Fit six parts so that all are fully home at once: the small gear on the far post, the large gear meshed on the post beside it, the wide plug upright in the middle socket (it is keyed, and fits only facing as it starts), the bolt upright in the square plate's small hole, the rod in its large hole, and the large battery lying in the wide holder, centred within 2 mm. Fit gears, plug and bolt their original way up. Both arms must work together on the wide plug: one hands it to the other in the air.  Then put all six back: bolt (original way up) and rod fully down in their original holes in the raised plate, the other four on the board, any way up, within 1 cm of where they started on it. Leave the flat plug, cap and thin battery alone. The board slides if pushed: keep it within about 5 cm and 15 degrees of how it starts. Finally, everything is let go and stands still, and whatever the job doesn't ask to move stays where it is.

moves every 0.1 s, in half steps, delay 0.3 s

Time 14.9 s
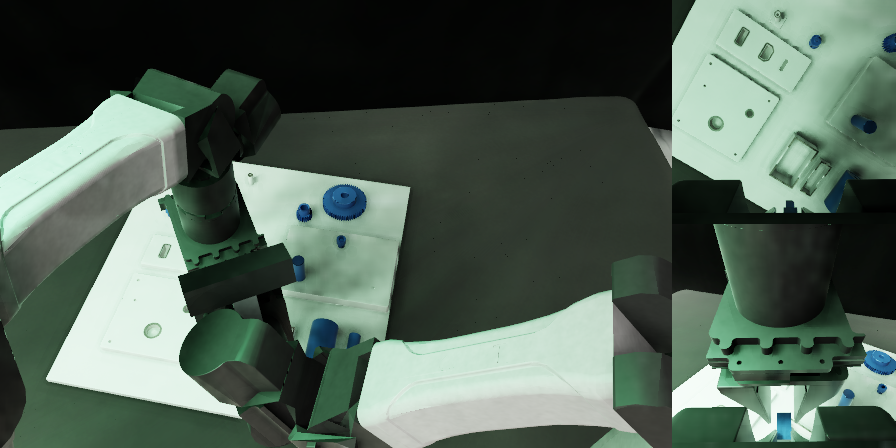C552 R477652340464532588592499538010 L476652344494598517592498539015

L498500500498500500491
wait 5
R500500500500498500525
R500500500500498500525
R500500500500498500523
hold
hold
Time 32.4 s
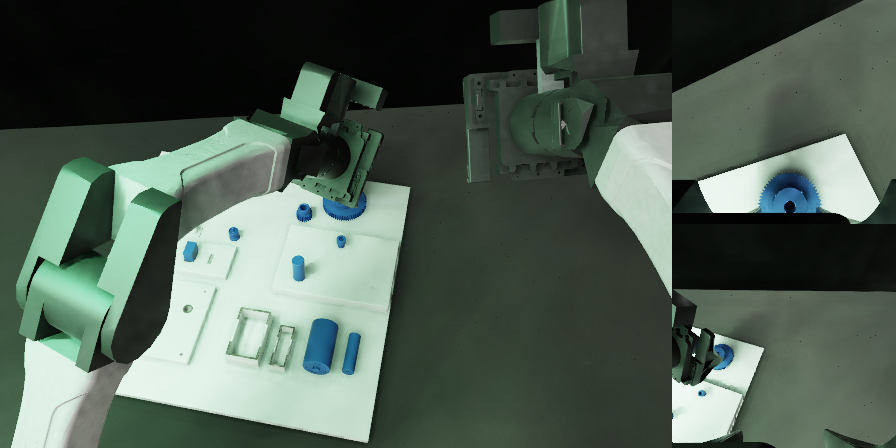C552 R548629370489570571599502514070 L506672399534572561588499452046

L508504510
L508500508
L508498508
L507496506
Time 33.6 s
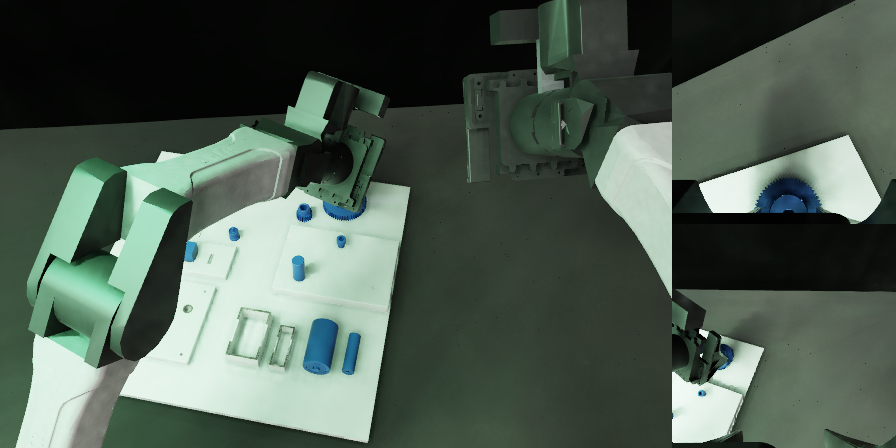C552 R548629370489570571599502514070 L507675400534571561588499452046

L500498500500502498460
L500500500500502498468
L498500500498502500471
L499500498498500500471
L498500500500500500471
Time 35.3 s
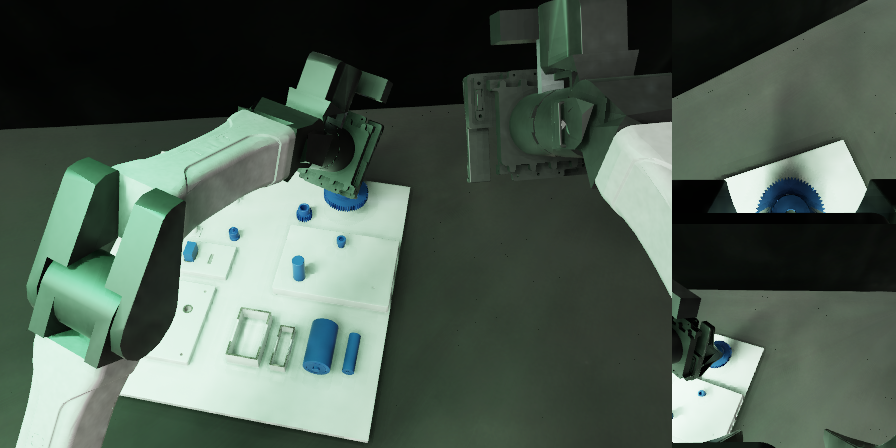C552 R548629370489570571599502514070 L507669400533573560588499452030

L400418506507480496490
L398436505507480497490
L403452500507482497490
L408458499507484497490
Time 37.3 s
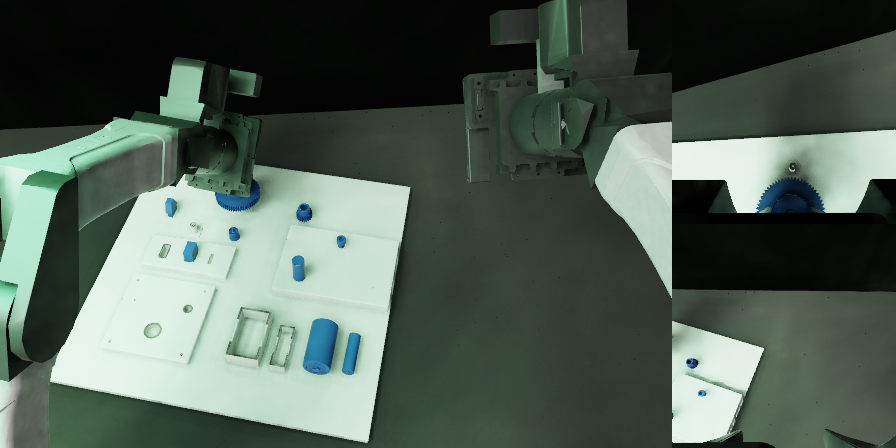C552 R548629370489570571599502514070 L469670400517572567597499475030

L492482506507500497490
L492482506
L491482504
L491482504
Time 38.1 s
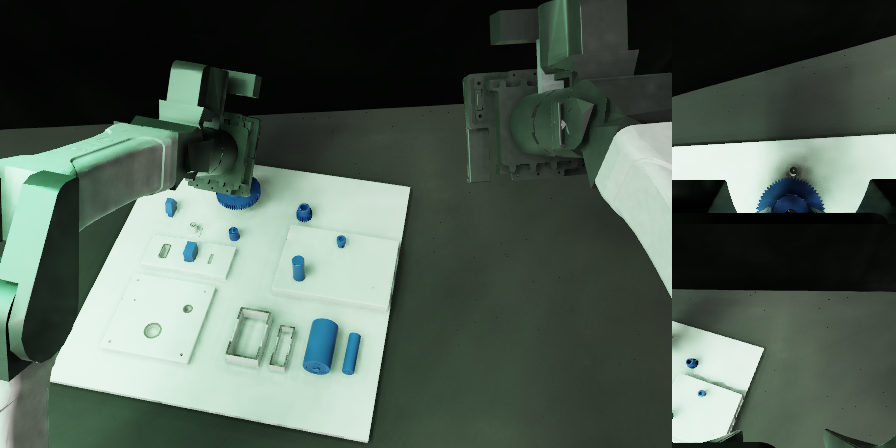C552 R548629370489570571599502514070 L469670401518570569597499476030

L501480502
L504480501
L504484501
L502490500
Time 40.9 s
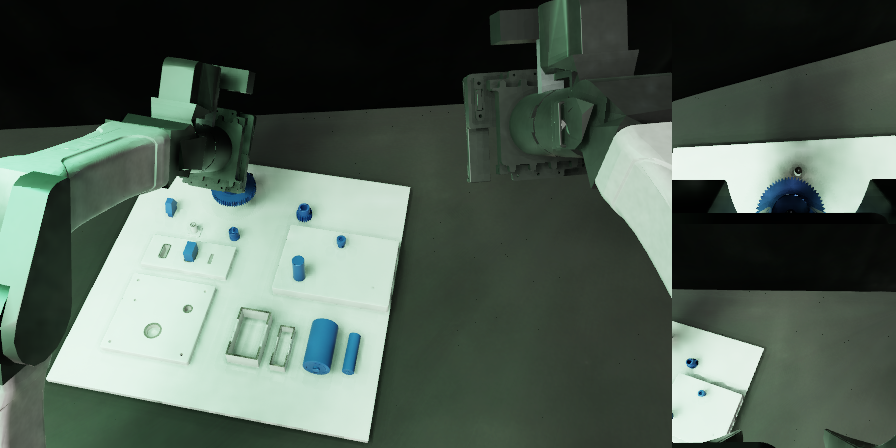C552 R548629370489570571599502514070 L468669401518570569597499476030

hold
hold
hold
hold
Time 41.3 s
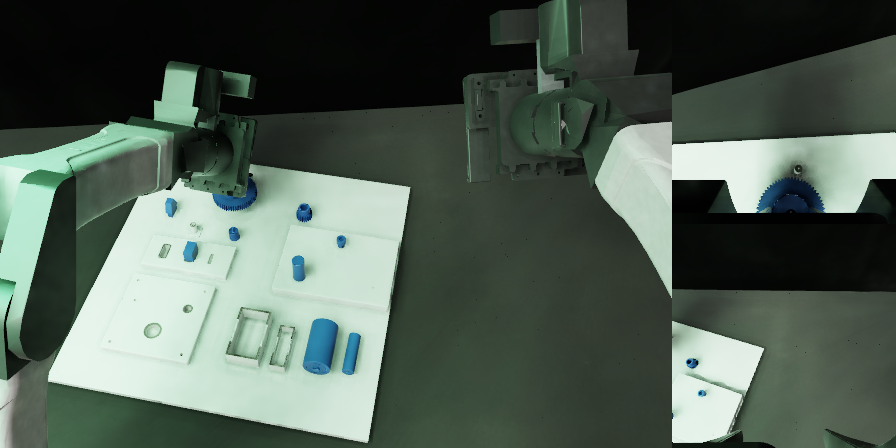C552 R548629370489570571599502514070 L468671401518571568597498476029

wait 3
L500504500
L500510502
L500510502
L500514502
L501518504
L501520504500500500490
L499522504498500501490
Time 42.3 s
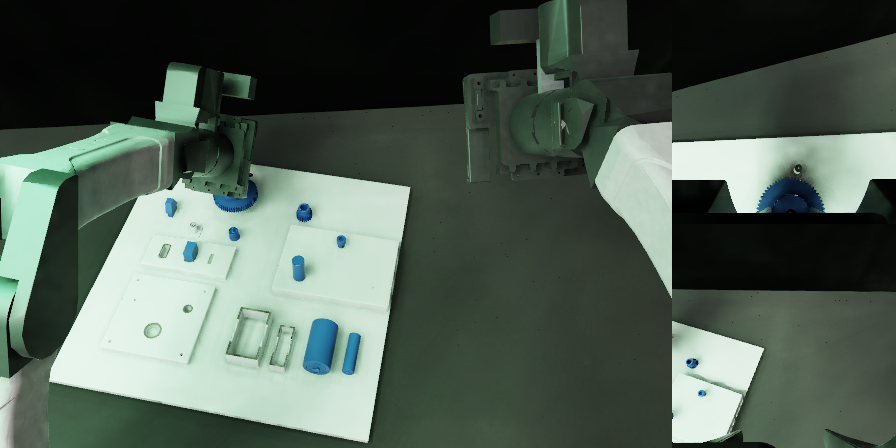C552 R548629370489570571599502514070 L468672401518572567597498476029

L499516504
L501508504
hold
hold
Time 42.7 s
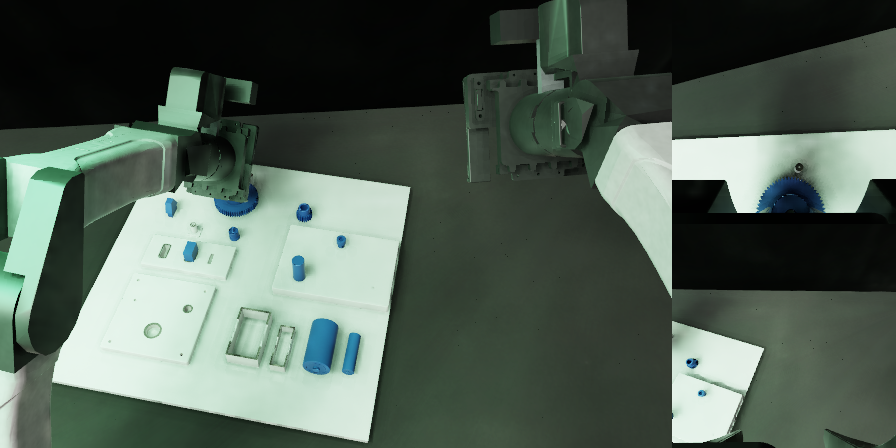C552 R548629370489570571599502514070 L468674401518573566597498476029

L500502502
L499502504
L500502502
L500502502
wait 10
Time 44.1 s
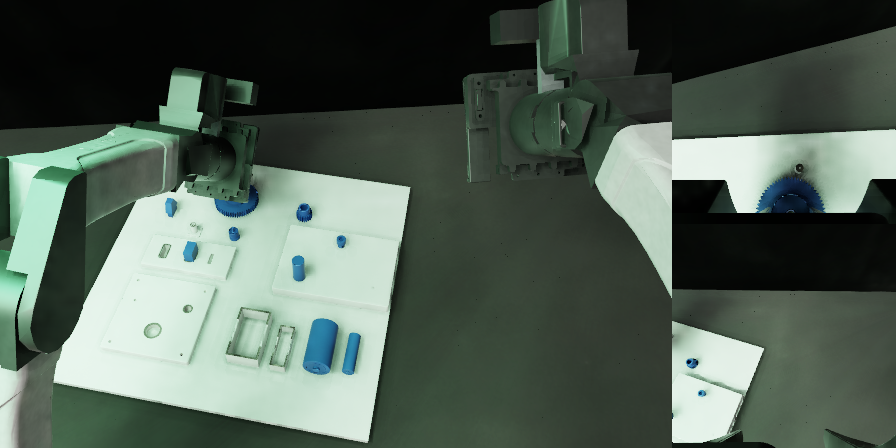C552 R548629370489570571599502514070 L468674401518573566597498476029

L498502501502500500514
L498502500502500500509
L500502500502500500509
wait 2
L499500496
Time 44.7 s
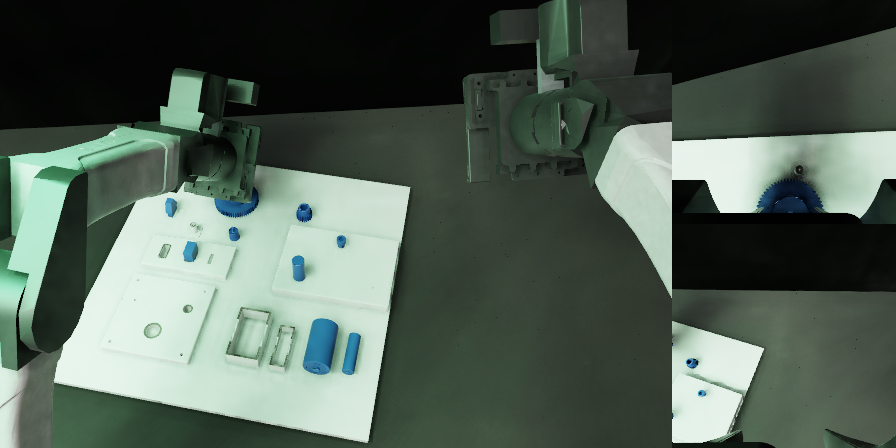C552 R548629370489570571599502514070 L468675402517572567597498477038

hold
hold
L500488498
L500478498
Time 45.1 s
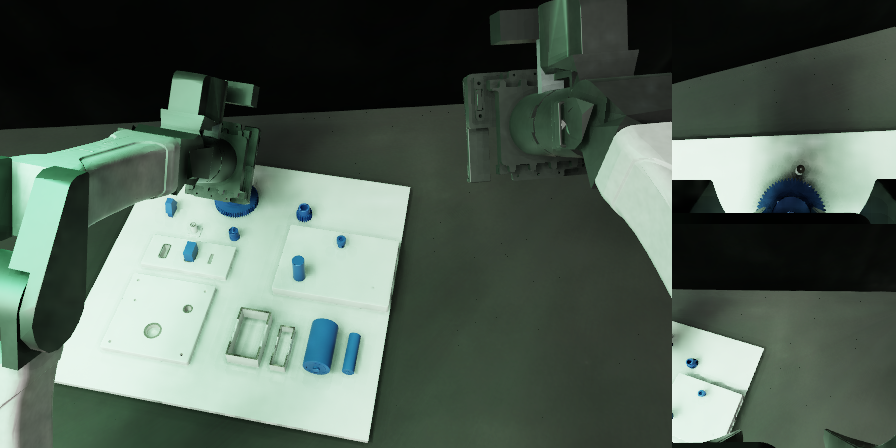C552 R548629370489570571599502514070 L468675402517572567597498477038

L500456498
L500432498
L503408497498502500500
L505384497
L527378492505506497500
L547384482505512497500
L573410470502518499494
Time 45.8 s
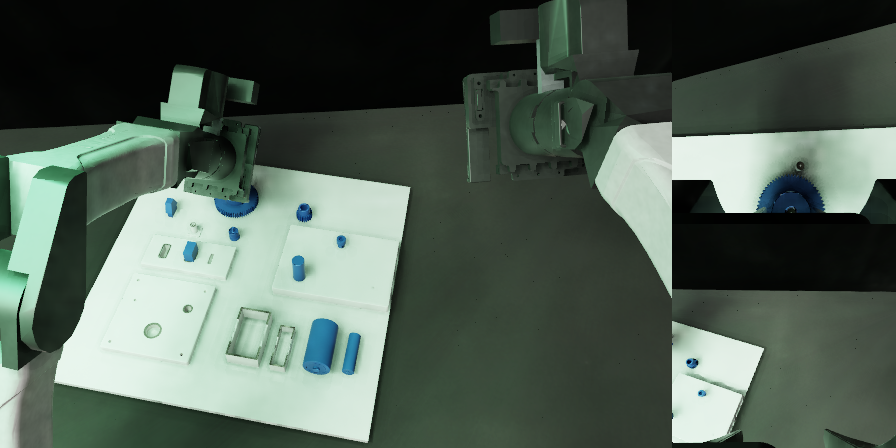C552 R548629370489570571599502514070 L468673401517574565597498477038

L591434463502522499494
L589450461502522499500
L580464465502520499500
L566472472504516499500
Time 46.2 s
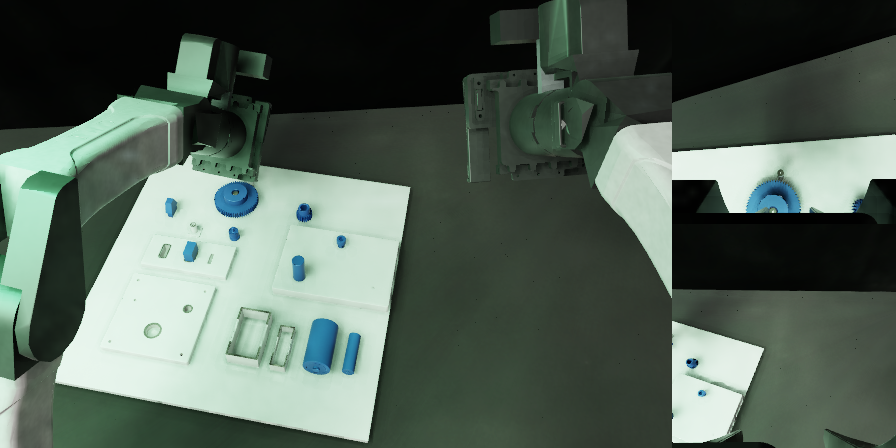C552 R548629370489570571599502514070 L475664400520574564596498472032

L554480478504514499500
L534480485504510499500
L520492492504506499500
L511500498504504499500
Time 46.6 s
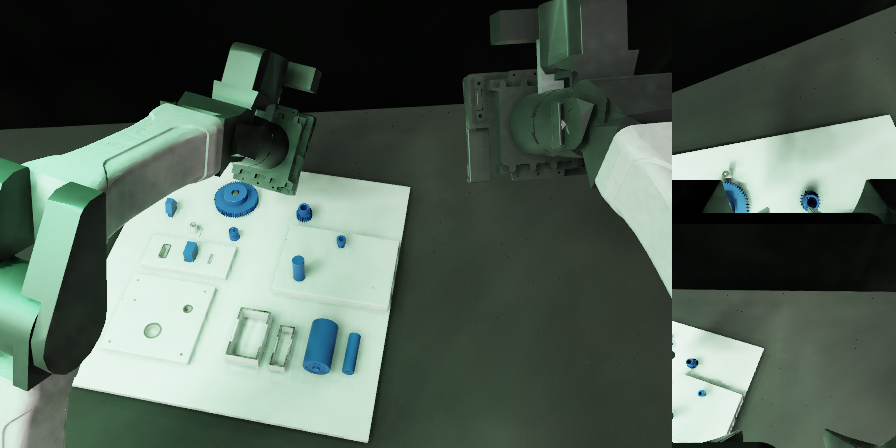C552 R548629370489570571599502514070 L488664395526575561593498462032

L508504500506504499500
L510506500506504499500
L512504501507504497500
L514498503507504497500
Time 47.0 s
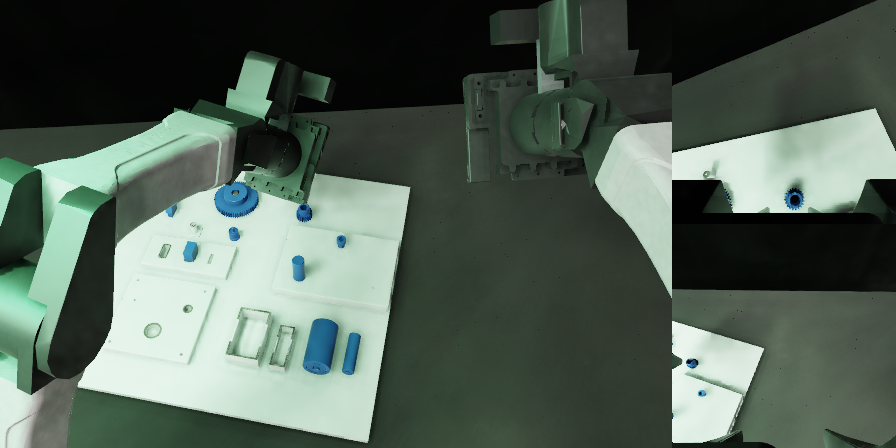C552 R548629370489570571599502514070 L490666393528575560592498460032

L513498505506504499500
L511498505504504499500
L511504505
L508508502
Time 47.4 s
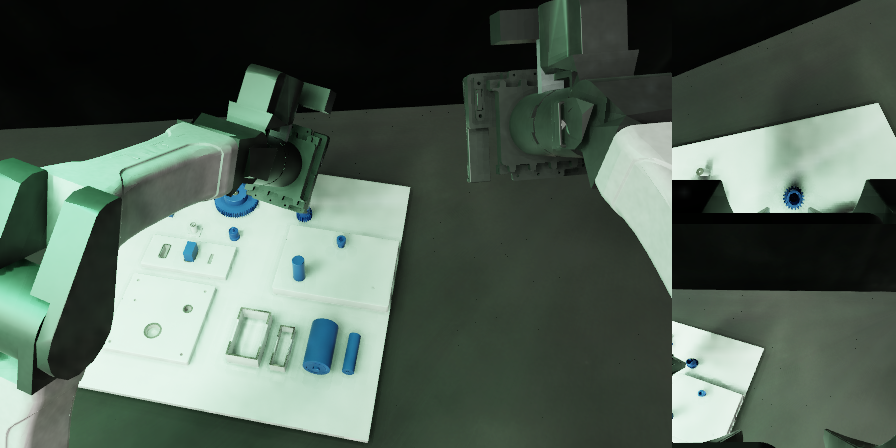C552 R548629370489570571599502514070 L491669392528574561592498460032

L508508500
L507508497
L507508497
L507506497
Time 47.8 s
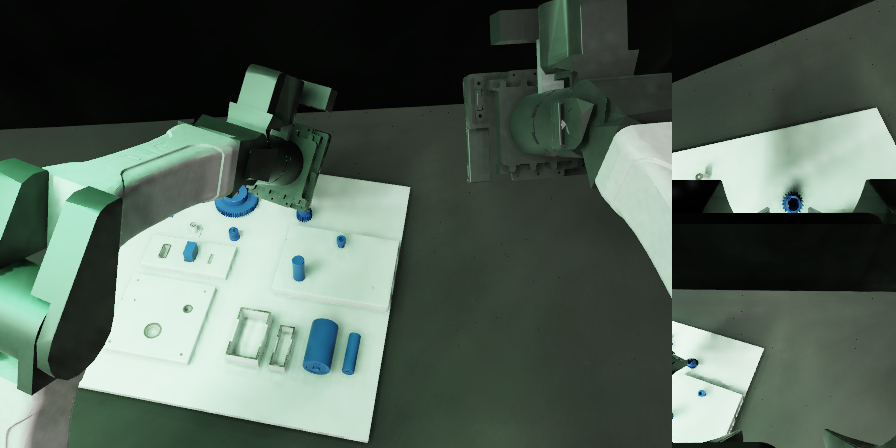C552 R548629370489570571599502514070 L491669393529573562591498460032

L506506499
L506504499
L504504499
L504500499
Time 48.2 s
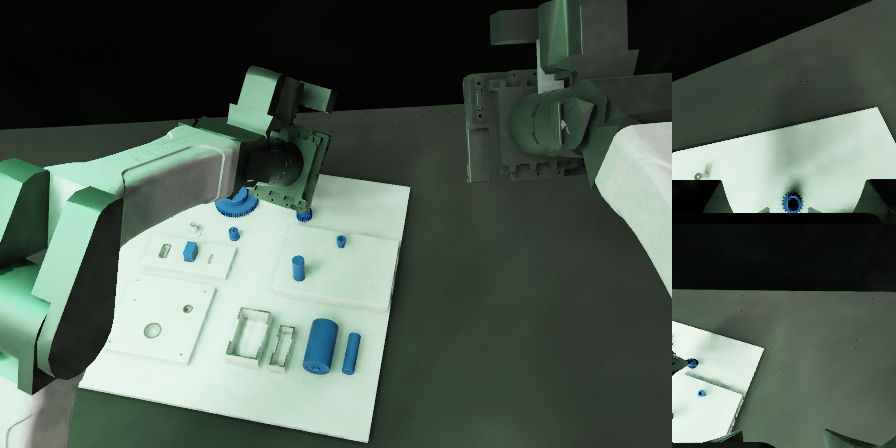C552 R548629370489570571599502514070 L491669393529573562591498459032

L502496500
L502496500
hold
hold
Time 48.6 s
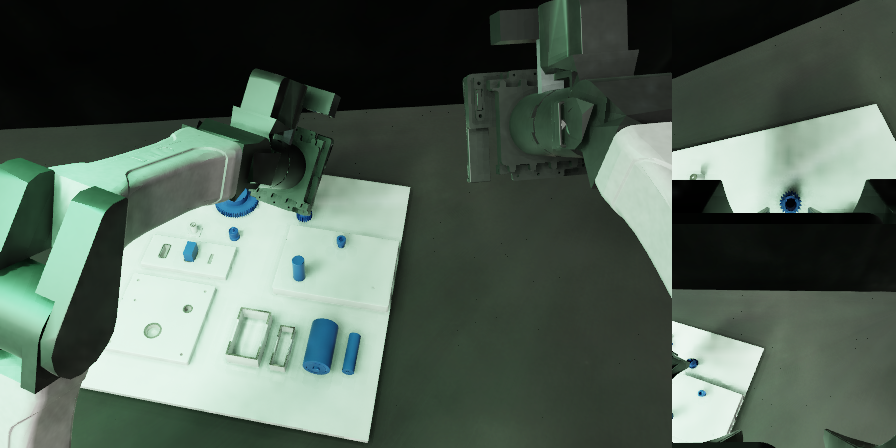C552 R548629370489570571599502514070 L492670393529573561591499458032

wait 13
L501502502502498499500
L503506505500496498500
L505512505500494498500
L505520503500492500500
L505526505500490500500
L503528503498488500500
L501530504498488500500
L499528504498486500500
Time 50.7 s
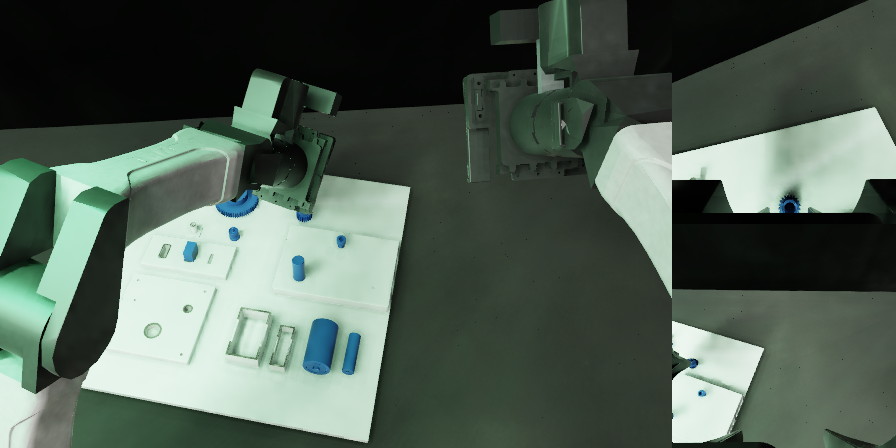C552 R548629370489570571599502514070 L493670393529572563591499458032

L497524503498488500500
L498520501498490500500
L496516499498492500500
L496516499498494500500
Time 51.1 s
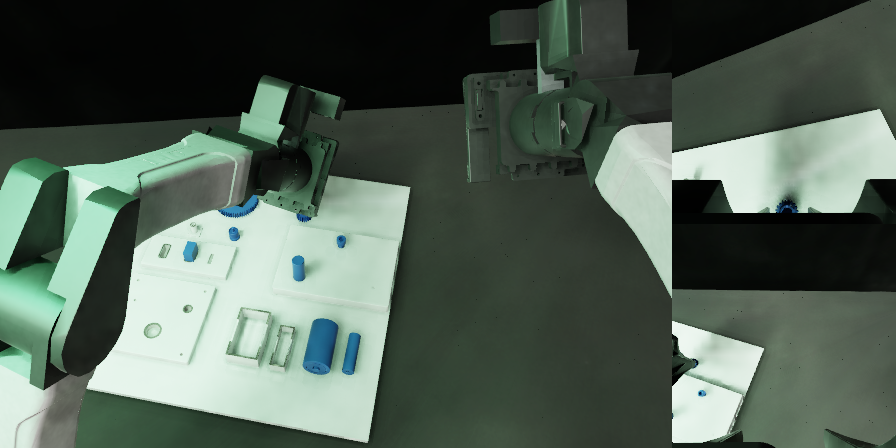C552 R548629370489570571599502514070 L493672394527572563592500461032

L496516499496494499500
L497516497496494499500
L497516497
L497512497
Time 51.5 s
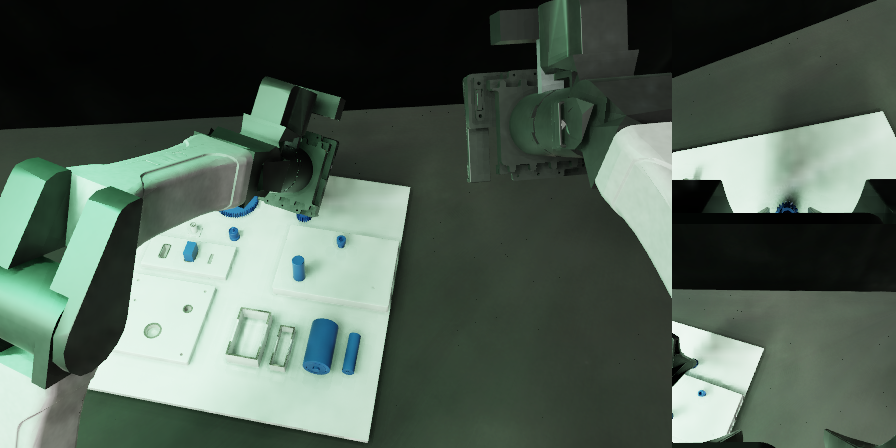C552 R548629370489570571599502514070 L494672394526572564593499462032

L499508498
L499504498
L499504498
L499504498
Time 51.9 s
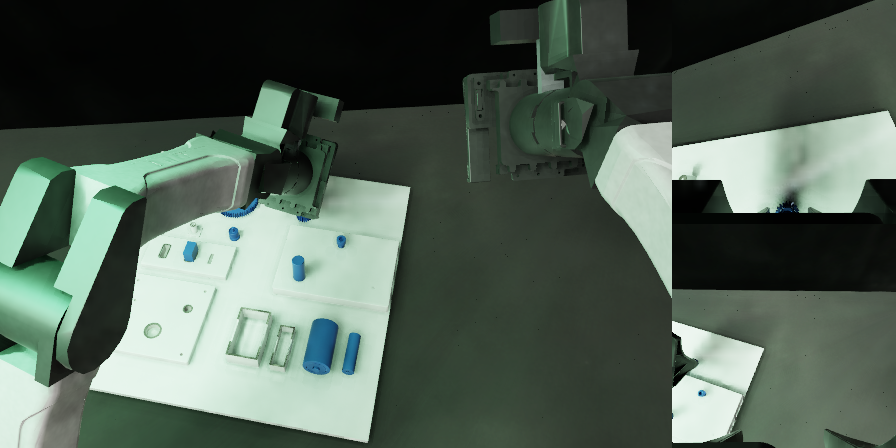C552 R548629370489570571599502514070 L493674394525573564593499464032

L499504498
hold
hold
hold
L500500500500502500467
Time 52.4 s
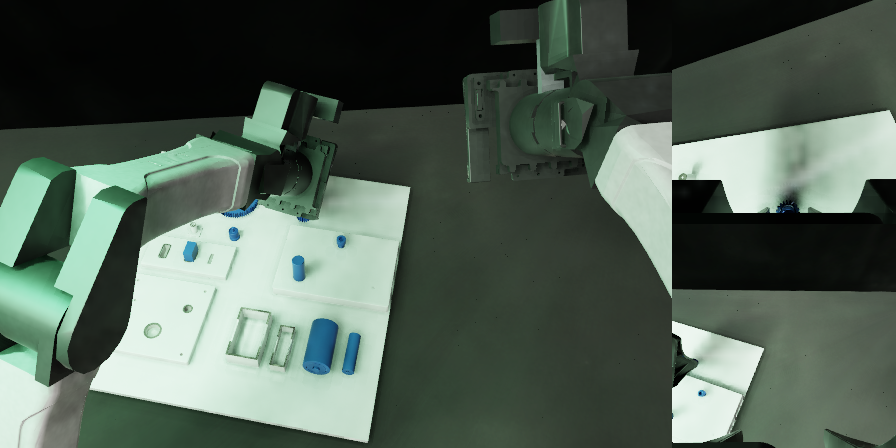C552 R548629370489570571599502514070 L493674394525573564594498465032

L500500500500502500467
L500500500500502500481
L500500500500502500488
L500500500500502500488
L500500500500500500488
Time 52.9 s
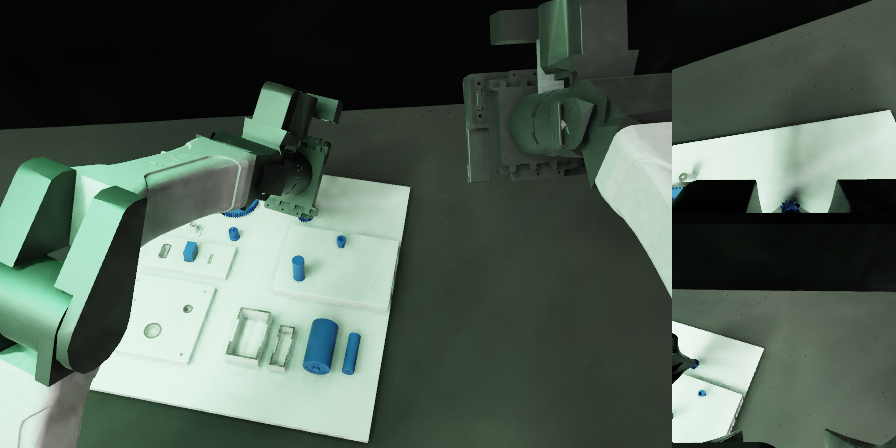C552 R548629370489570571599502514070 L493674394525573564594499465012

L500494500
L500486500
L500470500
L500452500
L500432498
L502414500
L499398506
L492390508
L467396519503496497490
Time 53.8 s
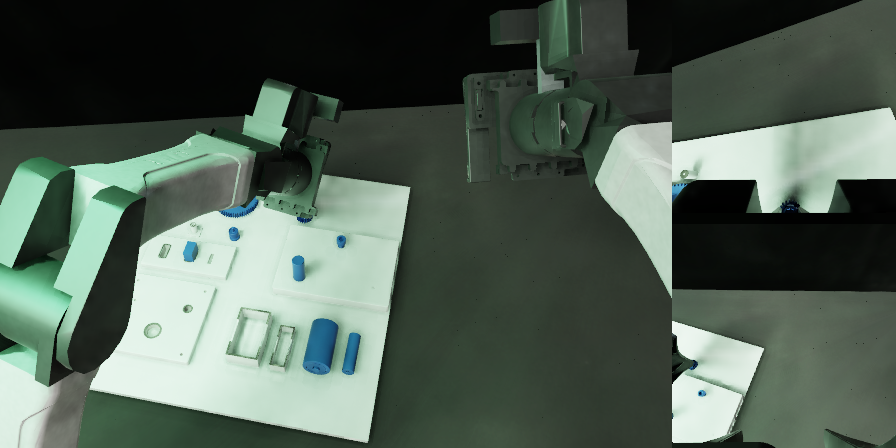C552 R548629370489570571599502514070 L493673394524574562594499465012

L444402528502494499490
L440414527504492499490
L428434535502492500490
L427452532500494500490
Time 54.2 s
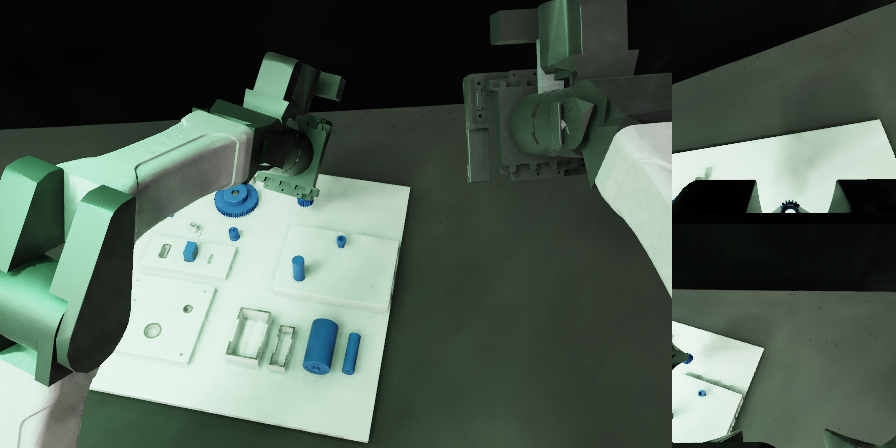C552 R548629370489570571599502514070 L493666396524575562594499466012

L428458537500496500490
L432482538500496500490
L442508528
L459520517493500503490
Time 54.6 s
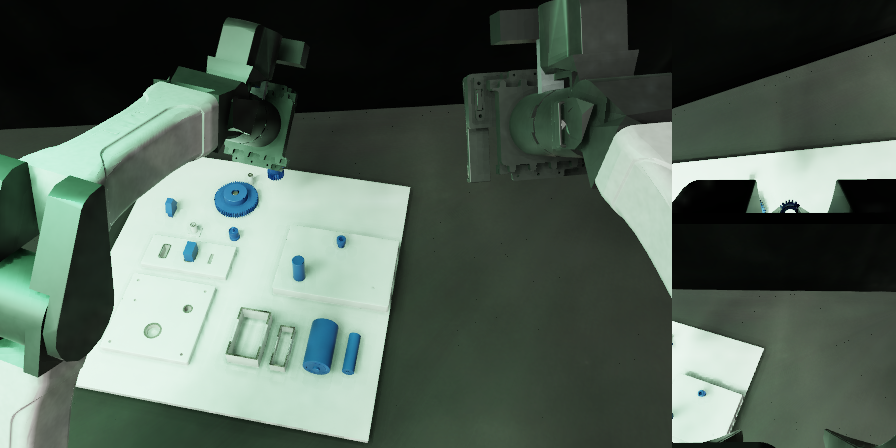C552 R548629370489570571599502514070 L482659402520574565596499472012

L479520510
L492512506
L498504508
L496502507
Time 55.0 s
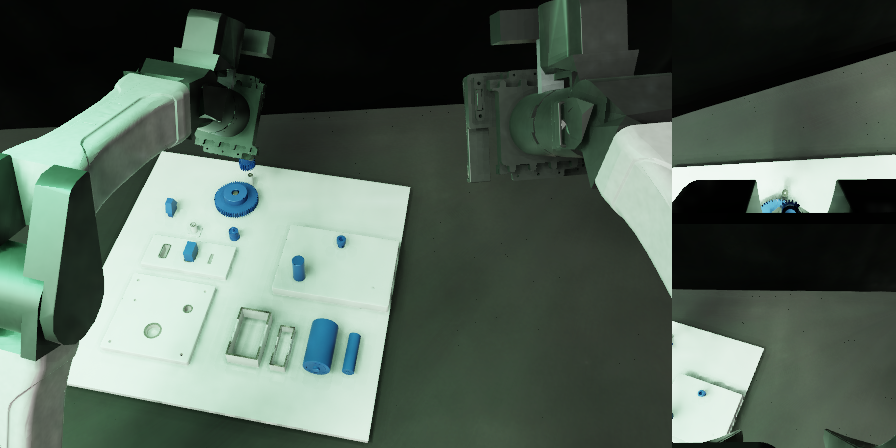C552 R548629370489570571599502514070 L473662406516575564597499476012

L496508507
L495510505
L495512505
L495512505
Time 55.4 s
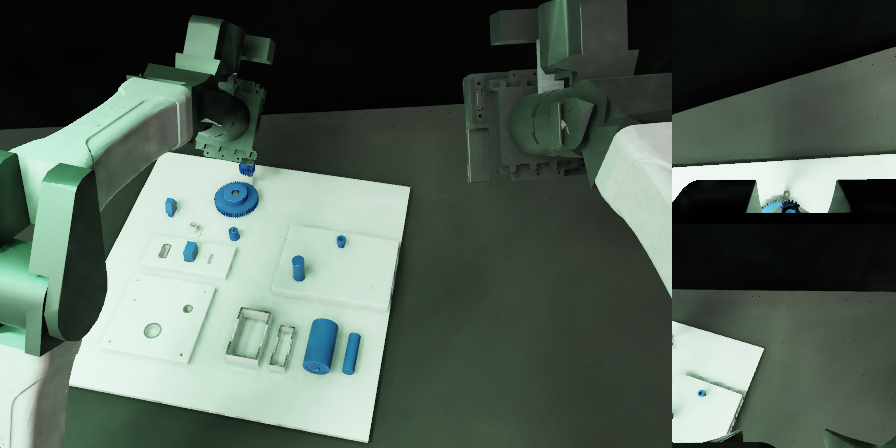C552 R548629370489570571599502514070 L473664407517575564597499475012

L495514505
L495510505
L494504507
L496498507
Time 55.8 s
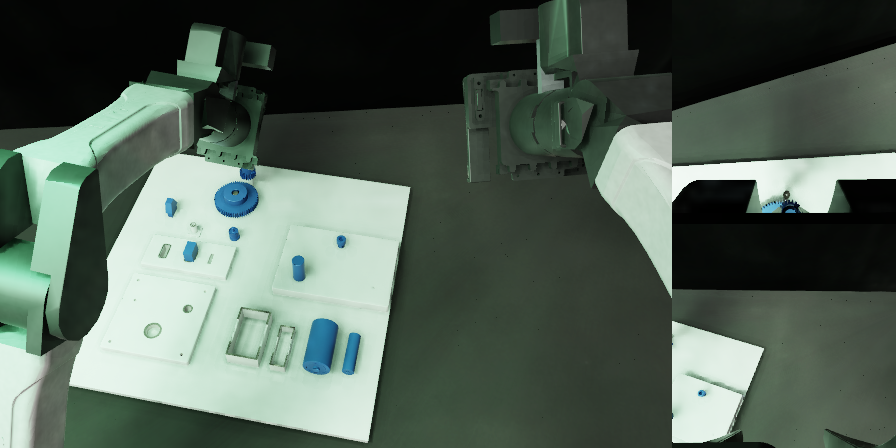C552 R548629370489570571599502514070 L473666407517575564597499475012

L497494505
L495494505
L495496505
L495496505
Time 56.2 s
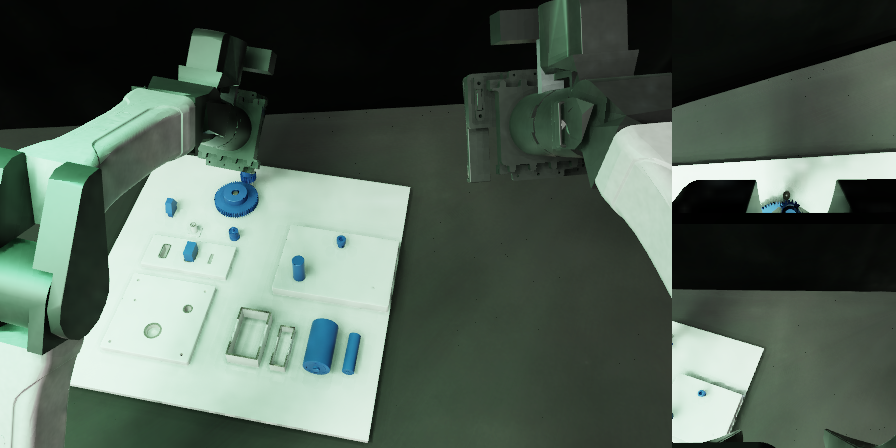C552 R548629370489570571599502514070 L473668407517575564597499475012

L495496503
L497496503
hold
hold
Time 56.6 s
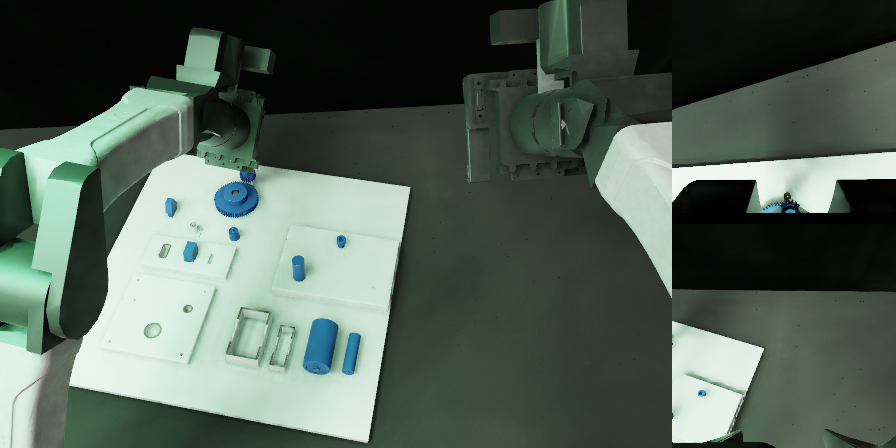C552 R548629370489570571599502514070 L472668407518575564597499474012

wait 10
L503494507504500499490
L503492513507500497490
L505492515509500498490
L504494517509500498490
L504498517509500498490
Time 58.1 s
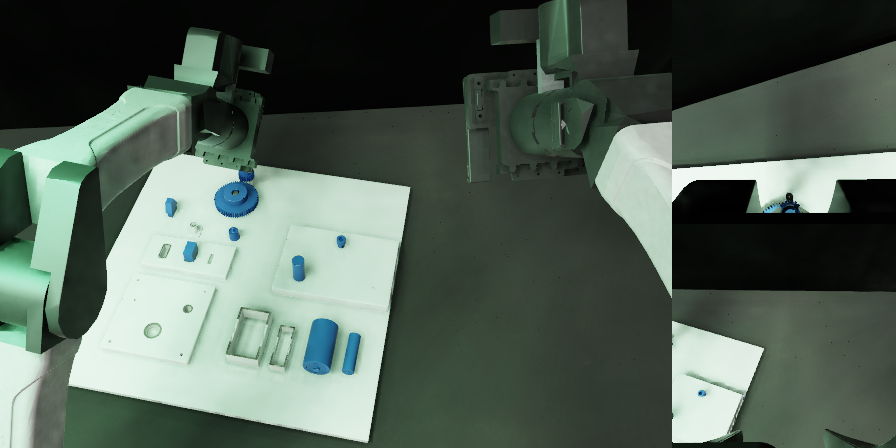C552 R548629370489570571599502514070 L472668407518575564597499474012

L504506511
L503514507502500500490
L501514502
L500516498
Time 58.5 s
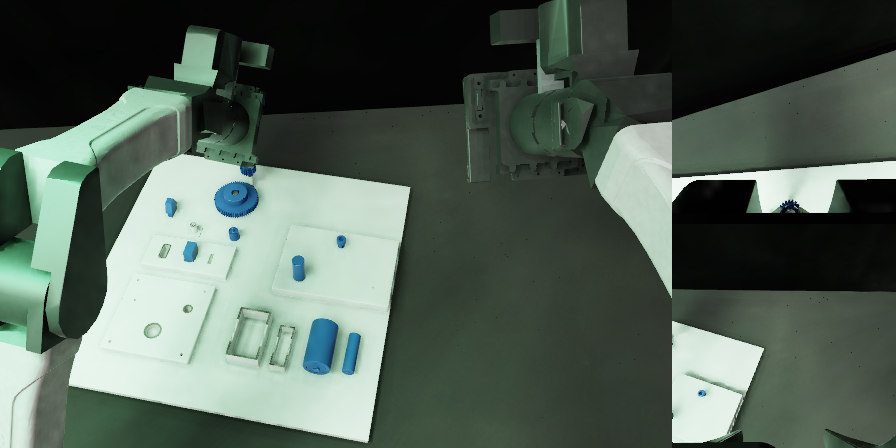C552 R548629370489570571599502514070 L473666409519572567597499474012

L500510498
L500504498
L500504498
L500504498
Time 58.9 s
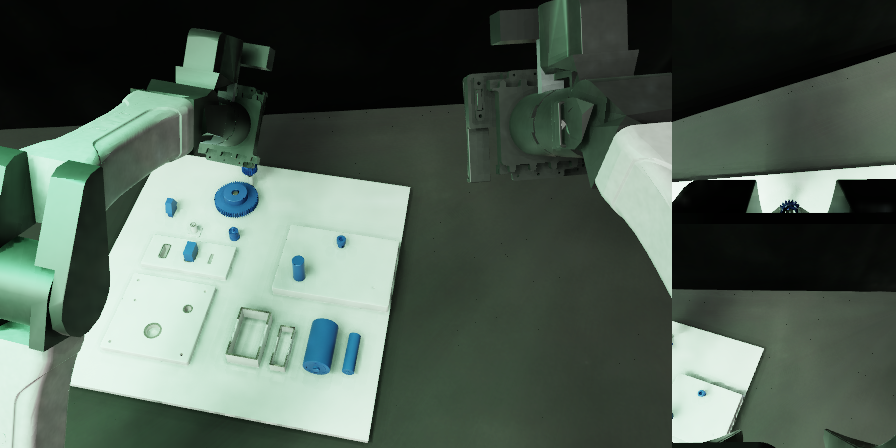C552 R548629370489570571599502514070 L473668410519572567597499474012

L500504498
L500504498
L500504498
L499506498
L499506498
L499506496
L499506496
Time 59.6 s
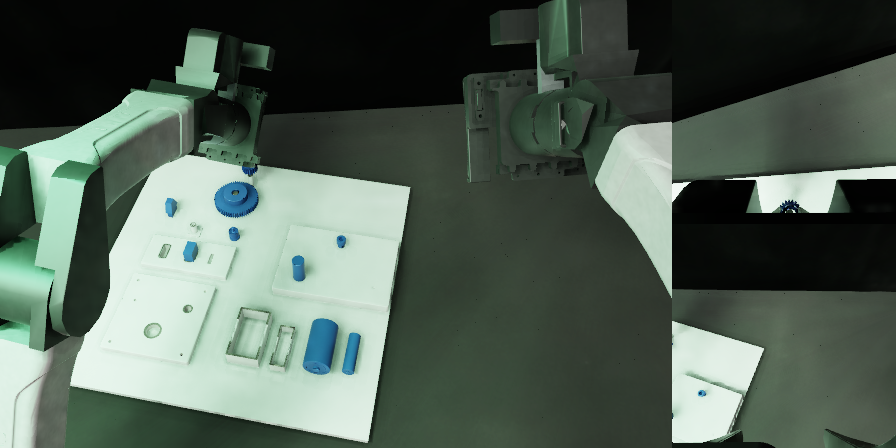C552 R548629370489570571599502514070 L473667411519571567597499474012

L499506496
L501504496
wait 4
L498504500
L499506498
L499512498498500501490
L500514498496500501490
L500510502
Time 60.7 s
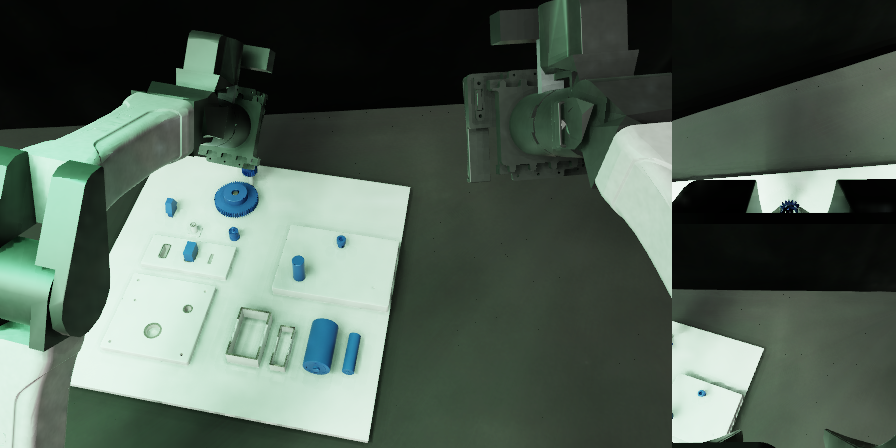C552 R548629370489570571599502514070 L473668410519572567597499474012

L501508502
hold
hold
hold
